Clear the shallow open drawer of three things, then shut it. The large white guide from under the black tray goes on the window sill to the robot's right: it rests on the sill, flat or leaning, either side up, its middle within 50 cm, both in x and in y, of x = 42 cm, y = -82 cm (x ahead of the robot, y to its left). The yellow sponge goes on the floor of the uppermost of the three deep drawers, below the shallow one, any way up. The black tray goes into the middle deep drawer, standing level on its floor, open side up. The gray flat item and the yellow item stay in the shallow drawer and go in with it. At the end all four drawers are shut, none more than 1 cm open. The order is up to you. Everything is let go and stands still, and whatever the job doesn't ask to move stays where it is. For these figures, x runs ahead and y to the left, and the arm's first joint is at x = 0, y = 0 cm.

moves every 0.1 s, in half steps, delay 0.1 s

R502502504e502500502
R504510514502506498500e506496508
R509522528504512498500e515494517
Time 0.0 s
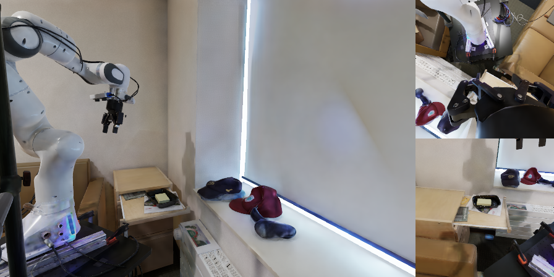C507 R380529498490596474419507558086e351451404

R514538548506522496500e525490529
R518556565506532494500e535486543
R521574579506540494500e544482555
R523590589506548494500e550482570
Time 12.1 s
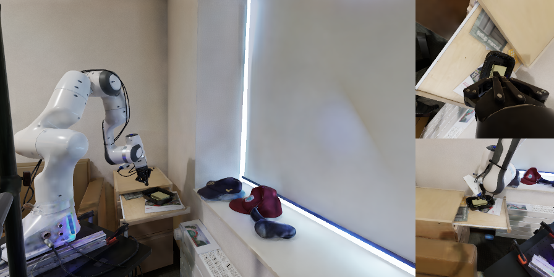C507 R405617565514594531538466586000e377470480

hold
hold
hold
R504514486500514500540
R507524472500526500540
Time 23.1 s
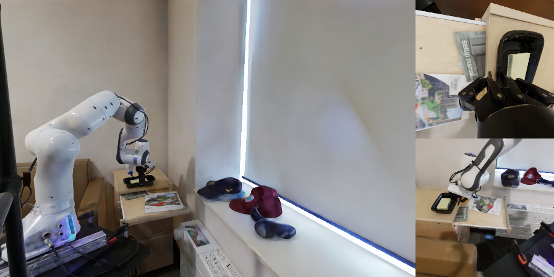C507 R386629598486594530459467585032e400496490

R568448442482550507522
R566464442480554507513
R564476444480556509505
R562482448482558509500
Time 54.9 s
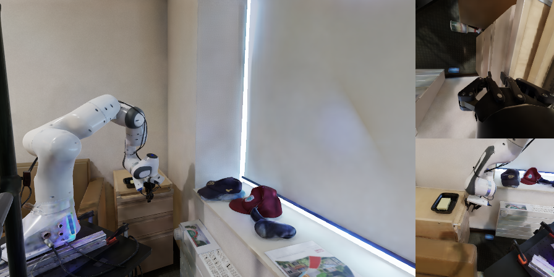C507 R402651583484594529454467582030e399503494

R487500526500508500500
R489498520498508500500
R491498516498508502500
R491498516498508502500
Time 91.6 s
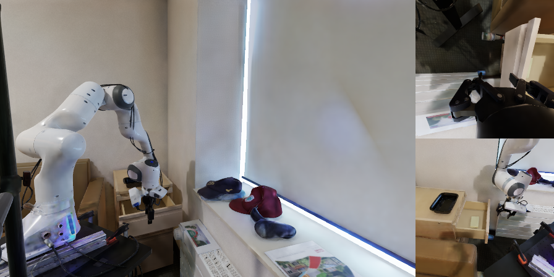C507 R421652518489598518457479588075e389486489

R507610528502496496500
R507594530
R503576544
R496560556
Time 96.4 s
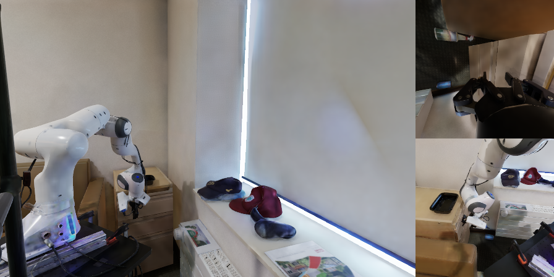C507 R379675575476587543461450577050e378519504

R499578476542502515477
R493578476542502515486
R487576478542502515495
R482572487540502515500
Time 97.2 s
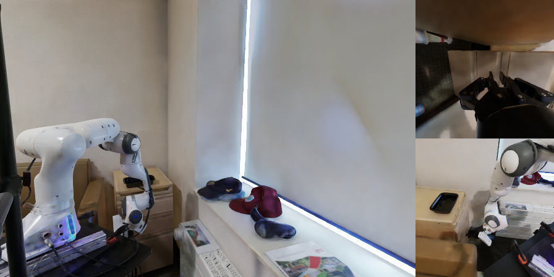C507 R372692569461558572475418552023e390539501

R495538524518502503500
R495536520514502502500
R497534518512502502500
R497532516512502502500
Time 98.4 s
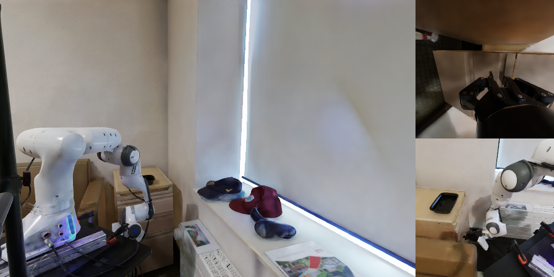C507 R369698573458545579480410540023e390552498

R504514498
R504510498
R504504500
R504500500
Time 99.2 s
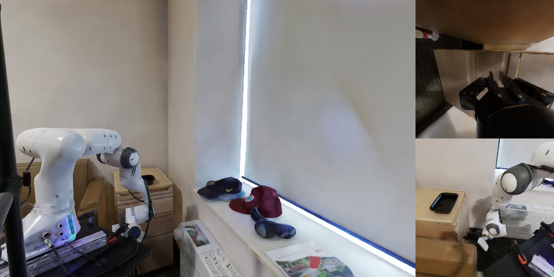C507 R370700573459545580480410540023e390555498

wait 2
R498496500
R498496500
R494494510
R489494518
R485496526
R483498531
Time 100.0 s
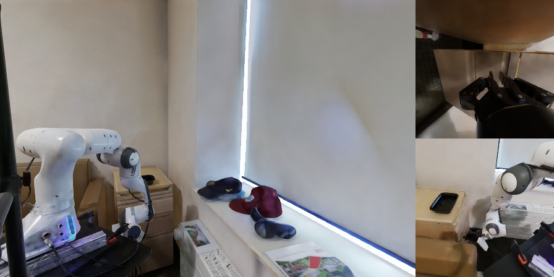C507 R369700574459545580480411540023e390555498

R483502531
R481506529
R483510523
R485514518
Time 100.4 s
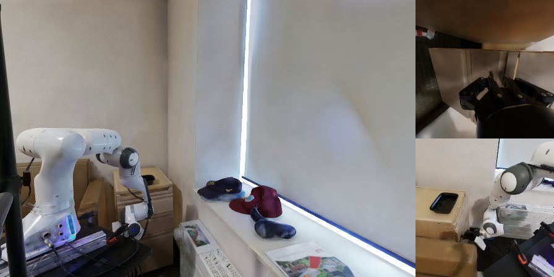C507 R368699579460545580479411540023e389555498

R488516512e470520501
R488516510e470522501
R490518506
R492518502
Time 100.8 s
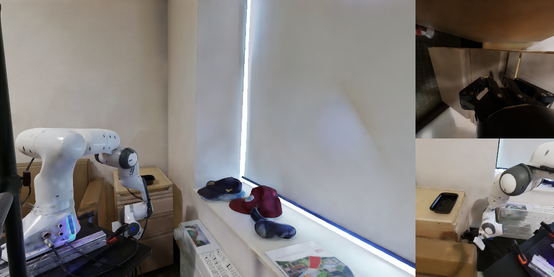C507 R367699580461546580478411540023e387555498

R498522494
R502526488
R507532478
R511540470
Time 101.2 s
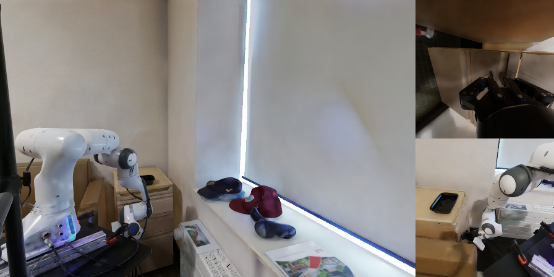C507 R367700580461545580478411540023e386556498

R517544459
R522550449
R528550435
R534550423494500502500
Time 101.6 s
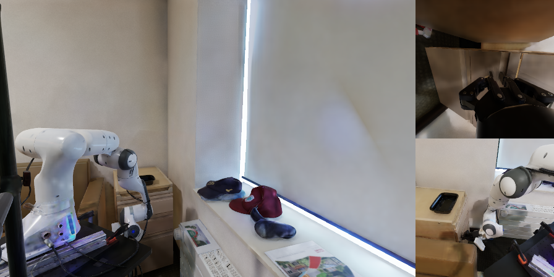C507 R367700579460542581479409537023e387557498

R545550405492500500500
R552550390490498500500e518514489
R558550376490498498500e524510487
R562550372488496496500
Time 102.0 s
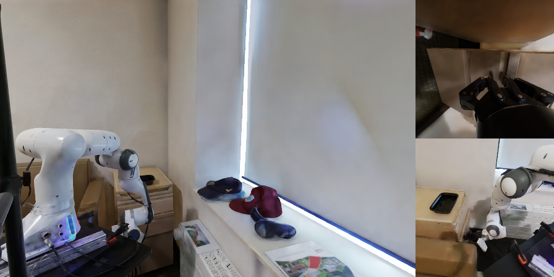C507 R370700574459539583482408535023e389557497

R558550378486498494500
R554550386486498494500
R549550398484498493500
R545550405484496493500
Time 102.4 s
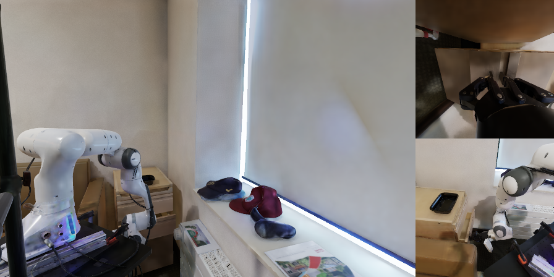C507 R375700565459538583482408534023e392556496

R541550413484496493500
R537550421486496494500
R534552425486496494500
R534552427486498494500
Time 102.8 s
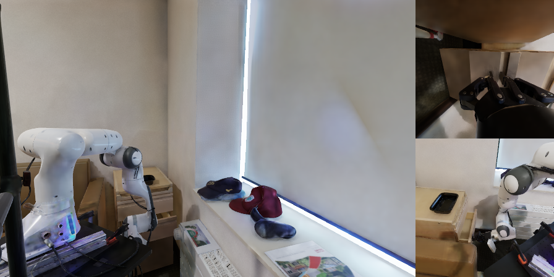C507 R377700560459539583482408534023e394555496

R534552427486498494500
R534552427486498494500
R532552431486496494500
R528552437486496494500
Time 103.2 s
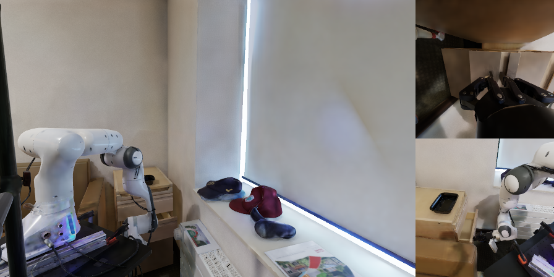C507 R378700557459539583482408534023e395555495

R526552443486496494500
R524552445486496494500e508520488
R524552447486496494500e508520488
R524552447486496494500
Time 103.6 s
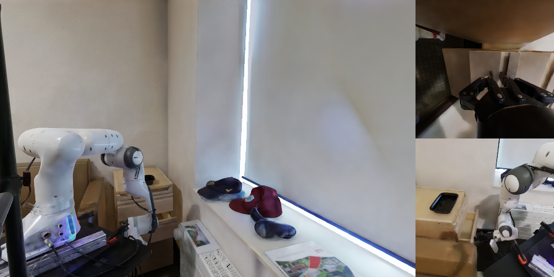C507 R379700556459538583482408534023e396555495

R524552449486498494500
R522552451486498494500
R522552451486498494500
R522552451486498494500
R515540464486498494539
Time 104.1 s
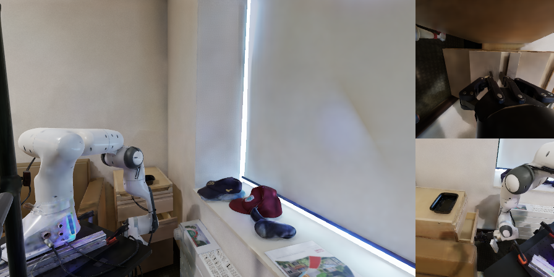C507 R379700556459538583482408534023e396555495

R507528480486498494539
R509524476486498494536
R507512478490498496528
R511500470494498498520
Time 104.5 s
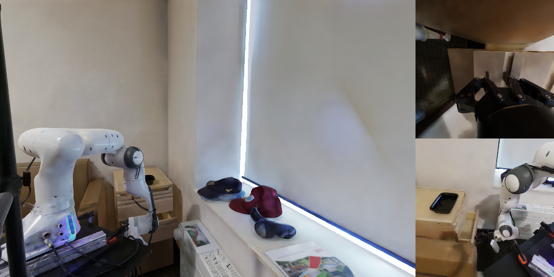C507 R380702554460543581480410538046e396555495

R515490460498498500511
R523458459486498496500
R529426461474498489500
R529398473463498483500
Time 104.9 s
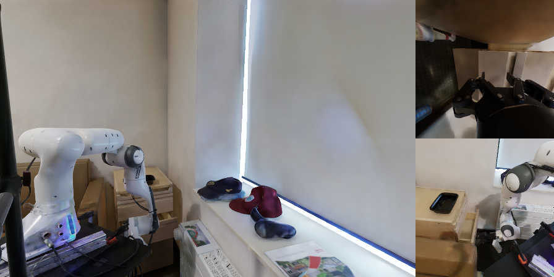C507 R383703549461548579478412542062e397551496

R529378483457498479500
R516384507451498478500
R503400524449498480500
R495418540449500480500
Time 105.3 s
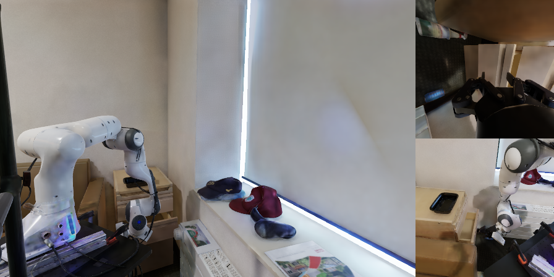C507 R389691549468567567468426559062e394532500

R492434550451500480500
R490456556451502480500
R494478562453502480500
R498510566459502483500e454534513
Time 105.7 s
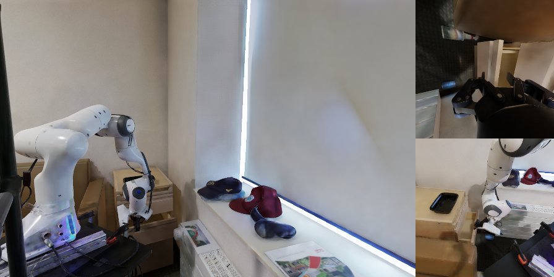C507 R389681555477586546460449576062e381518504

R500536566465502483500e464566513
R502564550476504489500
R505586532486506494500
R506598514492506498500
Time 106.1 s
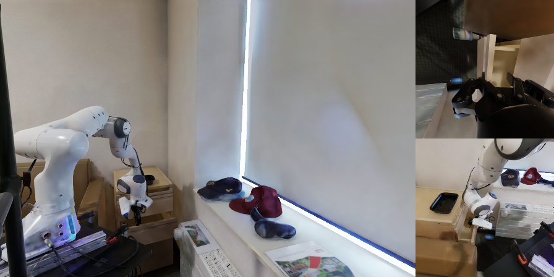C507 R387681563484594530455466583062e375521505

R506600508496504498500
R508588506
R508576506
R512554500
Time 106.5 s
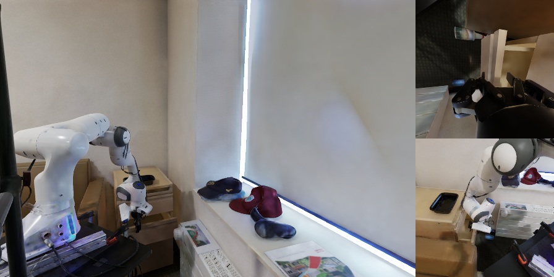C507 R388693562485595528456469584062e375532506

R516536493
R520522487
R523512483
R527508467
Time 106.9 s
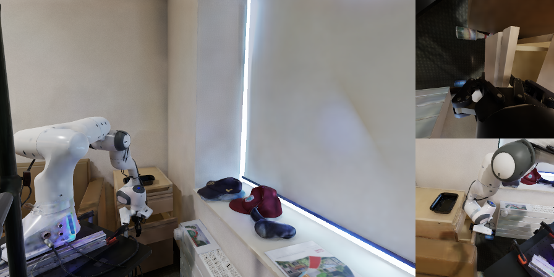C507 R389697560486595527457469585062e375536505

R534506449
R542506423
R553504404
R549504410
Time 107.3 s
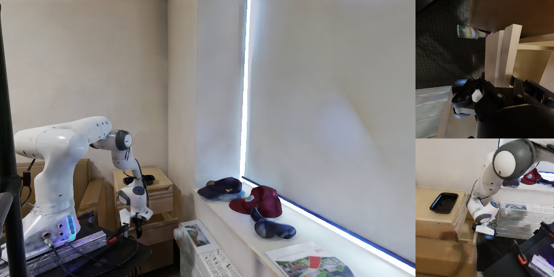C507 R392697555487595529457468584062e378535505

R553502404
R553500404
R543498417
R545498415
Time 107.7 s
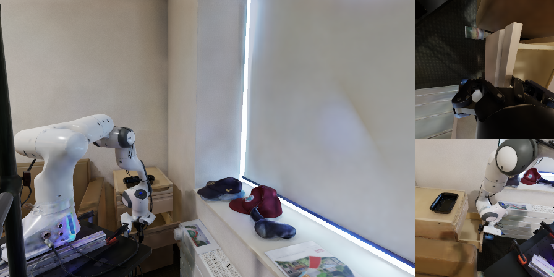C507 R399698544487595528457469585062e382532504

R543496419
R540496423
R532496441
R528496449
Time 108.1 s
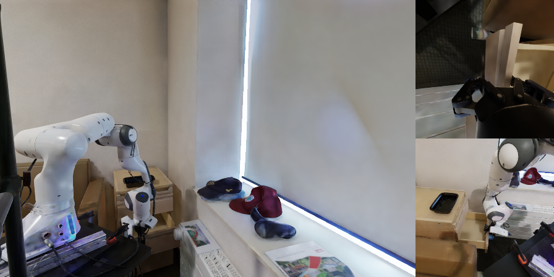C507 R404698534487595527457469585062e385530504

R523496457
R521494461
R521494465
R519494469
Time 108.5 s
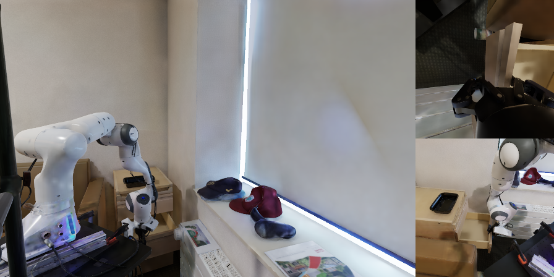C507 R406698528487595527457470585062e387529503

R517494471
R517494473
R515494474
R515494474
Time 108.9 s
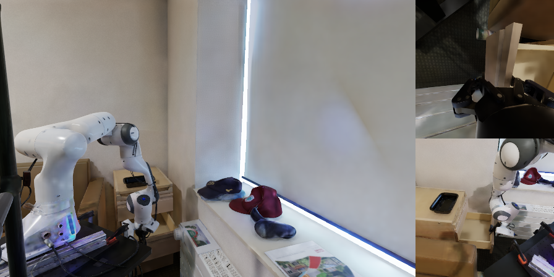C507 R408698525487595527456470585062e388529503

R513494480
R510494486
R508494488
R508494488
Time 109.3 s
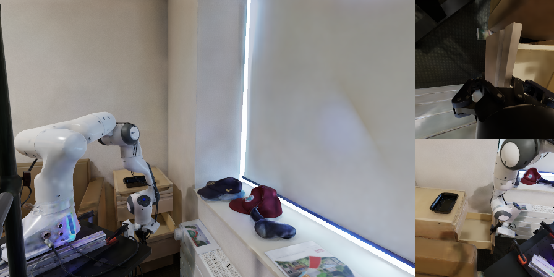C507 R409698524486595527457470585062e389528503

R508494488
R508494488
R508494488
R508494486
R510494486
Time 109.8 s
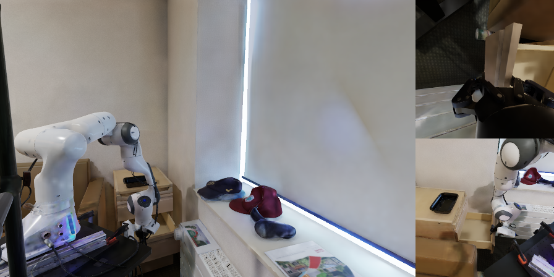C507 R409698524485595529457468584062e389528503

R510494486
R510496486
R510496486
R502472496
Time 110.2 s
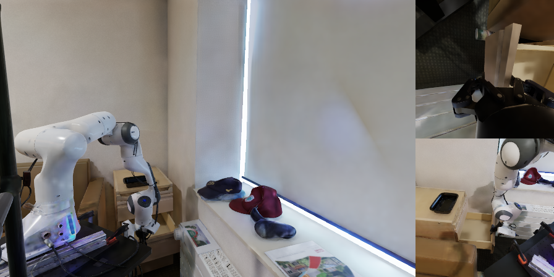C507 R409697524485594529457467584062e389527502

R496448506
R489416518
R481394531
R472368549
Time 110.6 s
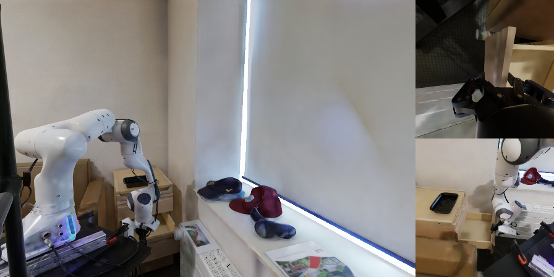C507 R409692523486595529457468585062e389522502

R462350561
R456340573
R453338581
R462380563
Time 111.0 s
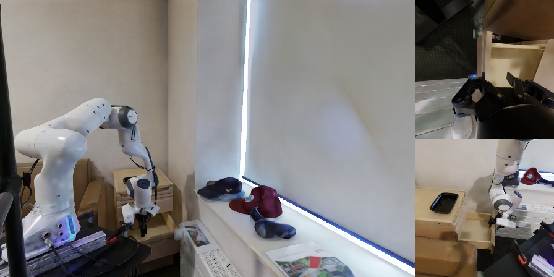C507 R407673530487595529456469584062e387506500

R464388573
R467392581
R467384599500502504500
R466374615
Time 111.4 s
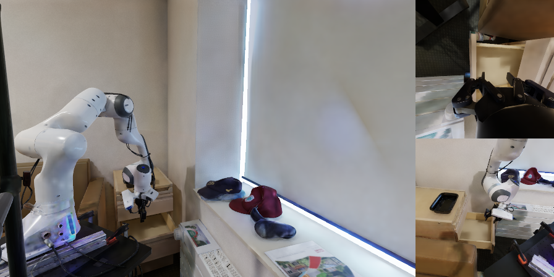C507 R404657538486595528455469584062e384492495

R468366621502504502500
R468362619502506502500
R464364617502506500500
R460366615
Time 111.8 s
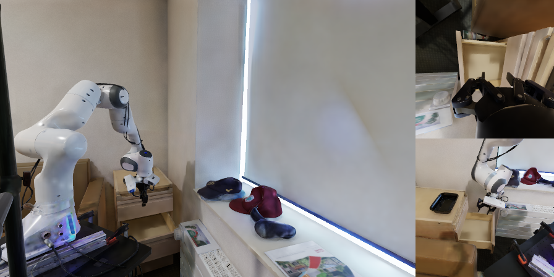C507 R402639554485595529455467583062e380482489

R452376621
R448386626502504504500
R446412626
R448438624
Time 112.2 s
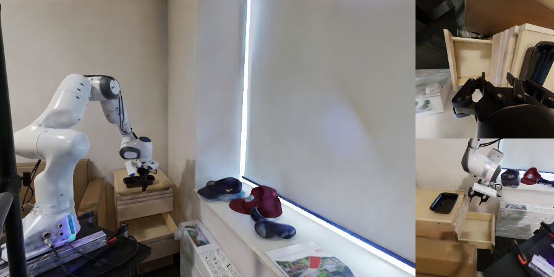C507 R397621569486594530456467583062e372474485

R450458616
R459476597
R463492591
R465504585
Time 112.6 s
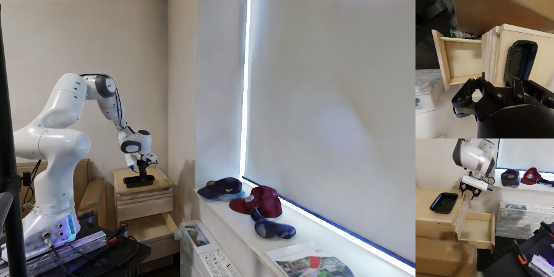C507 R392613580485594531457465583062e367474485

R467510581
R468510577
R470510573
R470506567
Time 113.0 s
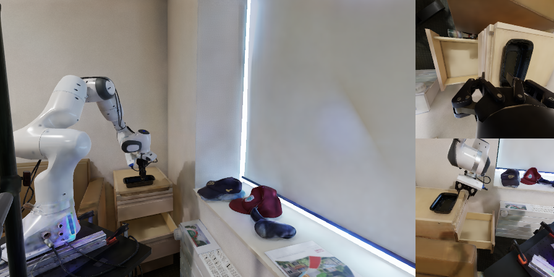C507 R390614586484594531457465583062e366476487

R472506563
R472504559
R472504557
R470504555
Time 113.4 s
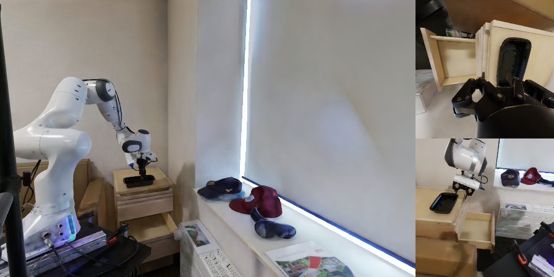C507 R388614590485594531457465584062e365478489

R472504551
R475504545
R477504539
R479504537
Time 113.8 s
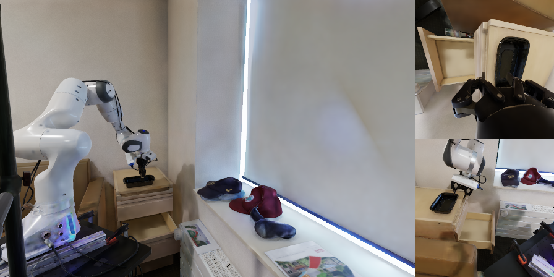C507 R388614592485594531457465583062e364480490

R479504535
R481502533
R487500528
R493500518
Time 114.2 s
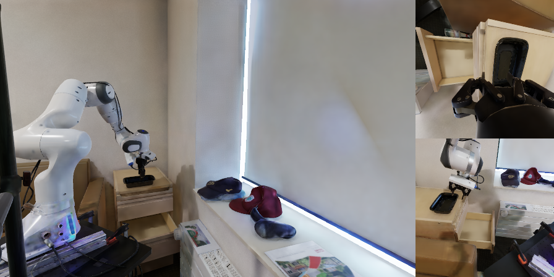C507 R385615595485594530457466584062e363481491

R500498508
R504496500
R504496496
R500496496
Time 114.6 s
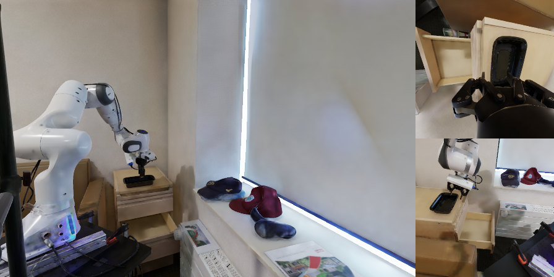C507 R385615597485594531457466584062e362483492

R498496496
R496496496
R498496496
R498496496
R498496496
R498496496
R498496496
R498496496
R498496496
R498496496
R498498496
R498500496
